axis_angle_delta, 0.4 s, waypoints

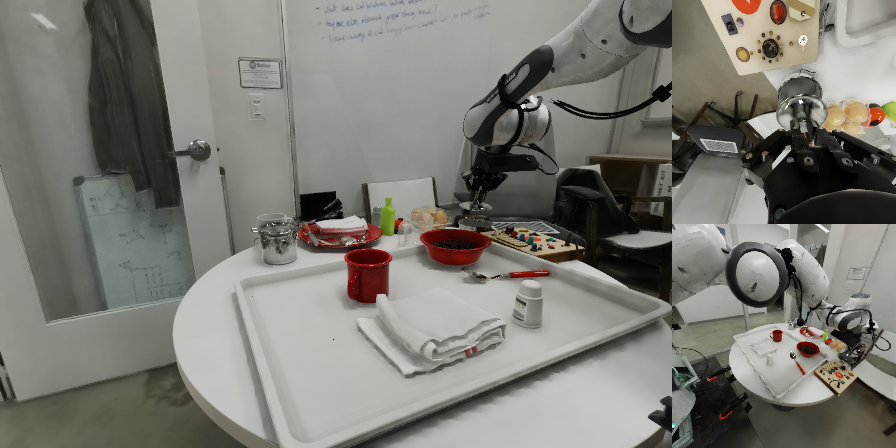R 801 -351 113, 35 -15 -92, 40 92 0, 16. Camera 127 481 319, 85 -45 -26, -47 -88 -3

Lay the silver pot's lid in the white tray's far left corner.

position: -2.7 14.7 3.4; rotation: 0.04 0.14 0.99 6.7; gripper: 0.0
